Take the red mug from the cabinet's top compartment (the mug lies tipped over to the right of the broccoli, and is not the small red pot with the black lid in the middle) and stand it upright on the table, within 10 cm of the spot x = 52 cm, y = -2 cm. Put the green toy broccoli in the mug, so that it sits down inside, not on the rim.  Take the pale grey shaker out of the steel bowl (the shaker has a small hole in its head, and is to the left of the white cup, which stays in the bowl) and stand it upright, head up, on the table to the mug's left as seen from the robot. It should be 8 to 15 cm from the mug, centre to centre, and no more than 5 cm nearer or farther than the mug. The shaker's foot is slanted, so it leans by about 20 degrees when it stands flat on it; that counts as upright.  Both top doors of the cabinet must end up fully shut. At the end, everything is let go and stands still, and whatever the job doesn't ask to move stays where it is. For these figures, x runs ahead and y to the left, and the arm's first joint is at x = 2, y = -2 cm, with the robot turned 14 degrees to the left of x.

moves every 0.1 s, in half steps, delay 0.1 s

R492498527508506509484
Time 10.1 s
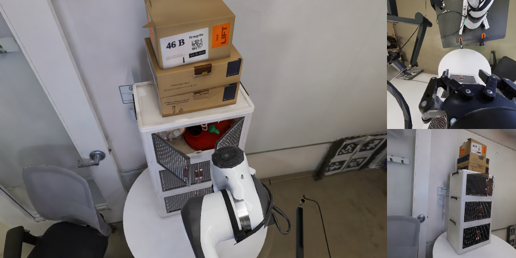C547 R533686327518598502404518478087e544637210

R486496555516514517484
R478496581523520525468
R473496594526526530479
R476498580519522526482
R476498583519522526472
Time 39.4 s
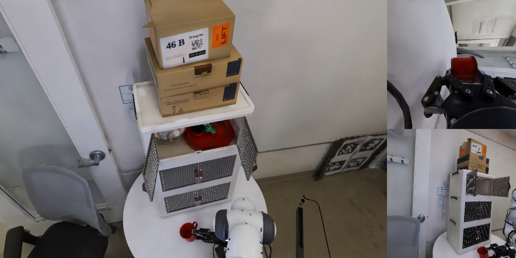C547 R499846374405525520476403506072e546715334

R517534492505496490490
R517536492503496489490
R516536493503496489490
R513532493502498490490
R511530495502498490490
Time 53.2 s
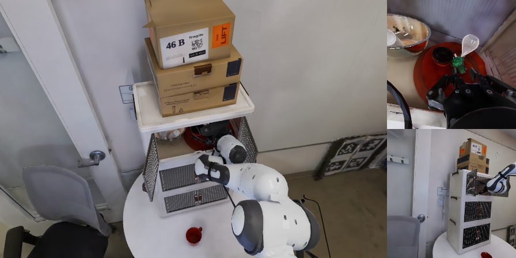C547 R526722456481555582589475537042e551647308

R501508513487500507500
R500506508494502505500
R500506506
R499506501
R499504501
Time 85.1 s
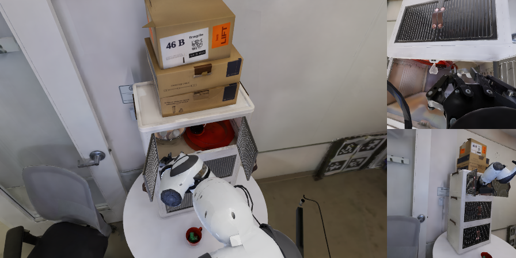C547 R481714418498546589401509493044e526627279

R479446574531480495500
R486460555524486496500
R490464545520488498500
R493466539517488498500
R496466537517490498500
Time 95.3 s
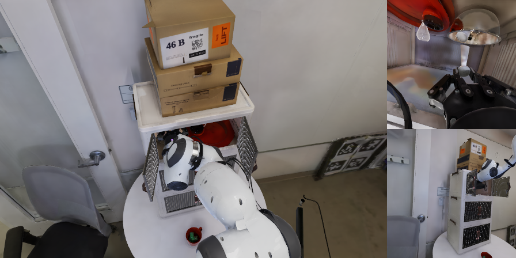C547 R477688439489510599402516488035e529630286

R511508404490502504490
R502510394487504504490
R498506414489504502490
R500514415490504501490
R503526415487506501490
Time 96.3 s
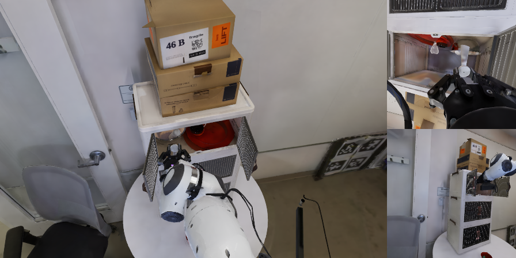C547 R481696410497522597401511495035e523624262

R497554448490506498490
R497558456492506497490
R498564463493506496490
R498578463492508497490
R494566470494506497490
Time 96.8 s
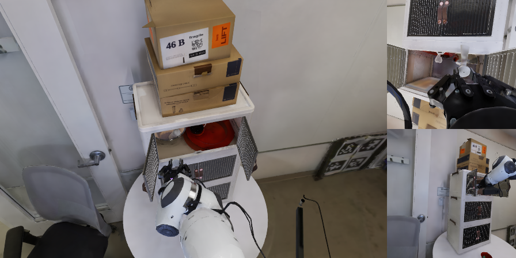C547 R483708401504530595401512500035e522624258

R491572476493506498490
R488578481493506498490
R486592483490508498490
R483578488490506498490
R479584489489506500490
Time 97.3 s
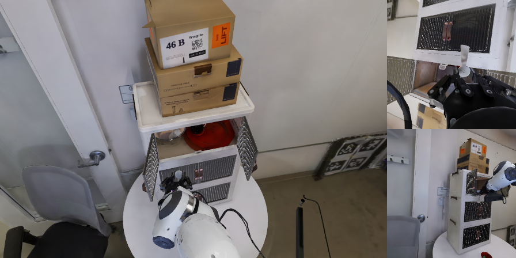C547 R486722394511533594401513507035e521624260

R478588491490506501490
R479598489490508501490
R476584492491506503490
R473588495490506504490
R470590495490508504490
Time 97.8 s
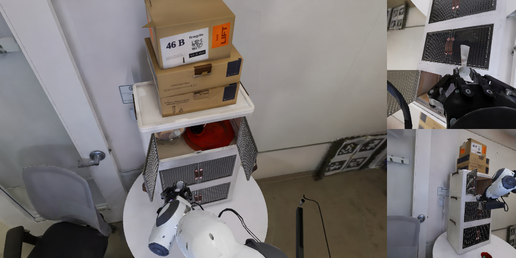C547 R487736390518538591402515513035e522625269

R471600492490510504490
R468586495491506505490
R465590495491506505490
R465592498490508507490
R462600497491512508490
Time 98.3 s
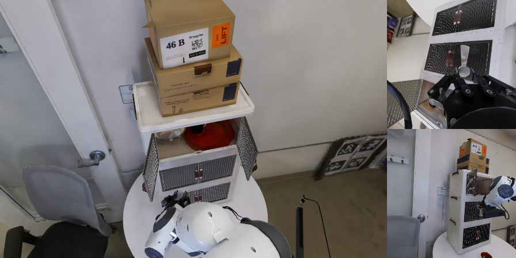C547 R488751387524541588403518518035e523629282

R458584502493510510490e490546592
R455590501493510510490e484554597
R455594501494512508490
R455602501494514508490
R457588504494512508490
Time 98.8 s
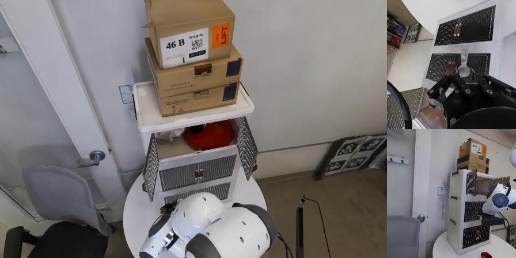C547 R486765384531544584405519524035e522635295

R457596504496514507490
R459600503497516506490
R456608500497518506490
R456594500497514506490
R456598500498516504490
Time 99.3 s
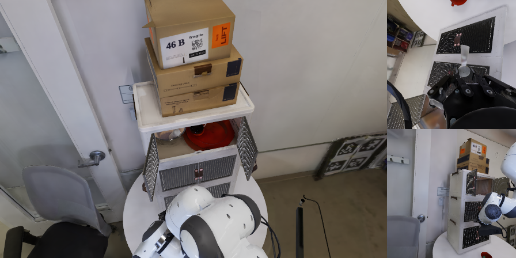C547 R484779381538545580408521532035e517646308

R460602499500518503490
R462610497501520501490
R462596497501516504490
R462602497503516503490
R465604495504518502490
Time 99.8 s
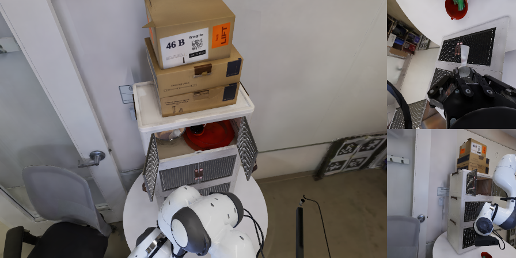C547 R482793379547544577411524540035e510660318

R466612493506520497490
R466598493504518499490
R465604492506516500490
R465608492507518499490
R468614492509518497490
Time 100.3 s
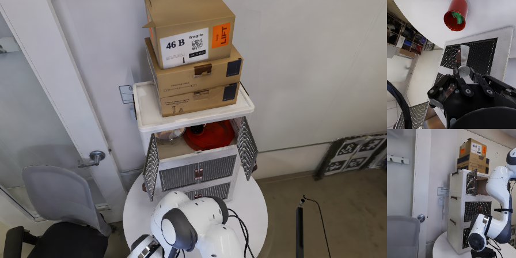C547 R480808376555539574416528547035e502676323

R469598493507516499490
R471604492508516500490
R472608491510518502490
R473610492511518500490
R473600492510516502490
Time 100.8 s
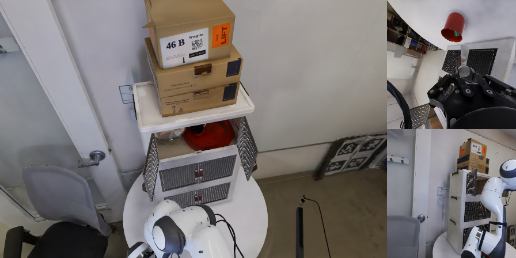C547 R478822374562534571421530554035e494693324

R476592492510514502490
R480582494508514503490
R483572497508512503490
R486562497508512503490
R486554497507510504490
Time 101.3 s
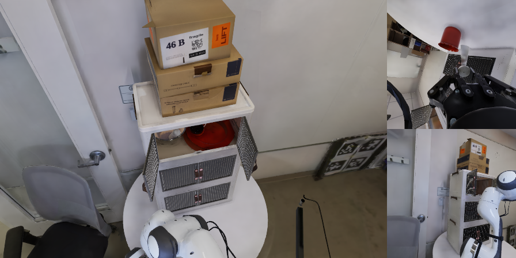C547 R477834373566529569425530559035e489708322

R487550495507510504490
R487546495505510506490
R487544495505510506490
R490542495505508506490
R490540495505508506490
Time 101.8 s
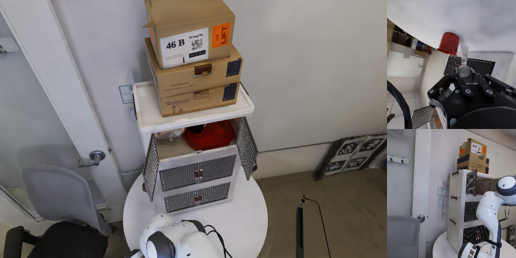C547 R476839372568527568427529562035e487714321

R492534494504506504490
R492528494504506504490
R490524495504506504490
R490522495503504506490
R490520495503504506490
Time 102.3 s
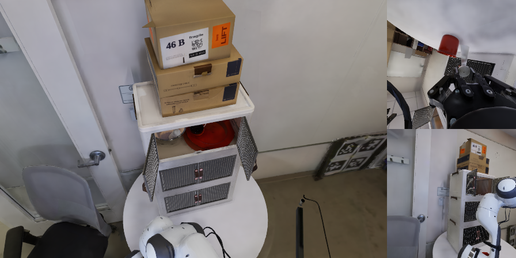C547 R476840372569526568428529563035e487717320

R493520496503504506490
R493520496503504506490
R495516494
R496512496
R497506497
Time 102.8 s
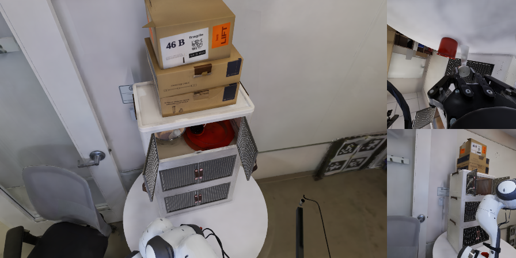C547 R475843372569527567428526564035e486719319

hold
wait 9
R503508500
R503516500
R503518500
R501524501
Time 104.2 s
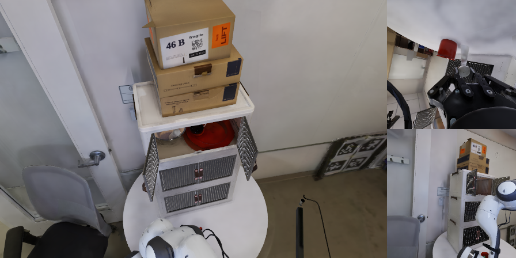C547 R475844372570527566428526565035e486720319

R500528503
R498532504e484524483
R497534506e481526480
R496534507
R493528507
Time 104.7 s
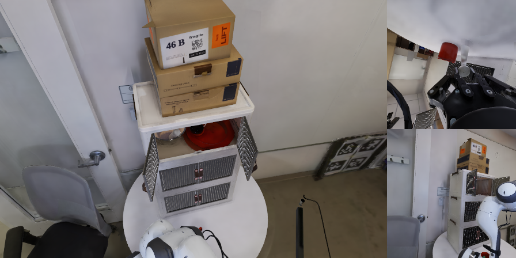C547 R476847371570528566429526565035e486722318

R490522507
R491518505
R491514505
R491512505
R491512505501498499517
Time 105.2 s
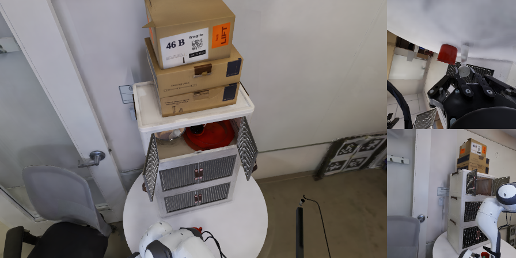C547 R476848371570528566429526565035e485724317

R493510504501498499517
R494508503501498499517
R496506501499500499509
hold
hold
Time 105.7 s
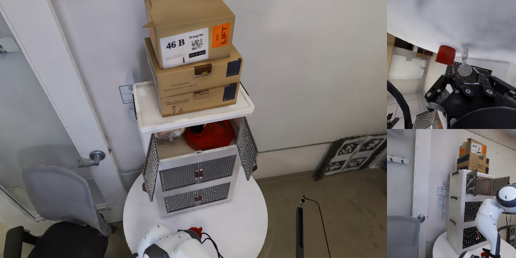C547 R475850372569527567428526565053e484725316

hold
hold
hold
hold
hold
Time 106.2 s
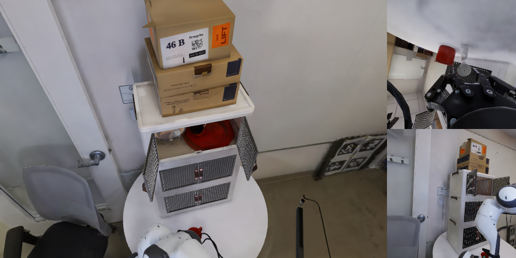C547 R475850372570527567428526565053e483726315

hold
hold
hold
hold
hold
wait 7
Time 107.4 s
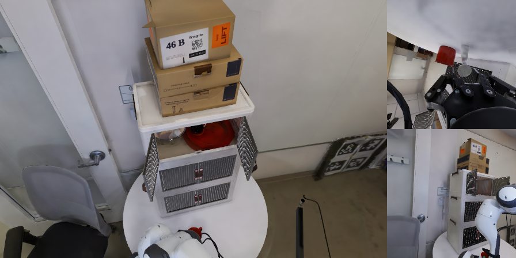C547 R475850372570527566429527565053e484725316

hold
R501496501
R485484487
R467472471
R455450458
R448430450
R449398455503492497500e461408488
R454374460504484496500e465378492
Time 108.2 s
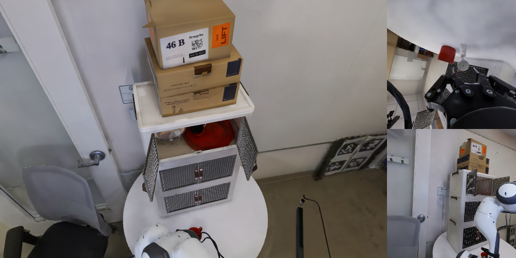C547 R469846366570530565428527564053e482721315

R468346469504476499500
R482328475501472501500
R499318479498478507500
R512362486498486507500
R520362486497490511500
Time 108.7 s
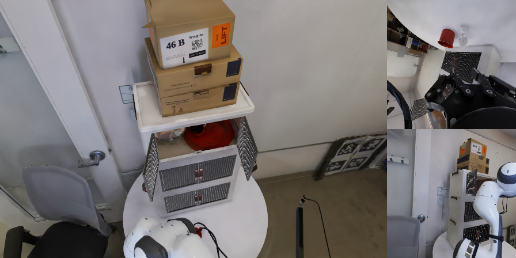C547 R461822361561530573421528555053e481699316

R522364485494494514500
R520352481491498520500
R515336481491502525500
R510326482489506529500
R506322483489508532493e590308418
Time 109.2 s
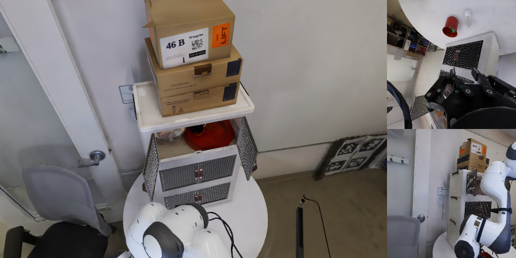C547 R463798358557540572418523553053e491672315

R503322483489510532493e591316395
R502320482492512532486
R499320479495512532492
R502322479500514533483
R505324479503516533490
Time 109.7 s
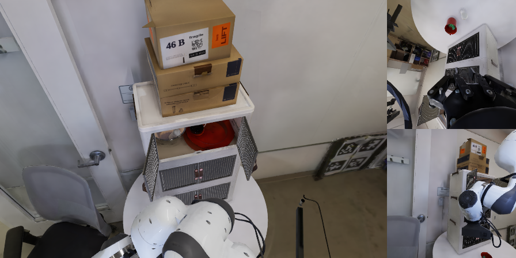C547 R462769355554557562420511559036e507643299

R502324482507520534479
R496322487512524536488
R482322492516524540479
R469322496517524544489
R459330500517522547487
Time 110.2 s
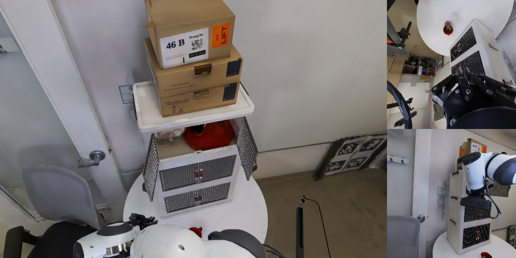C547 R461740351550567555431493572009e515627269

R452334504516520549500
R449342513513518551500
R444350517508516555500
R444358522504514557500
R447364528501512557500
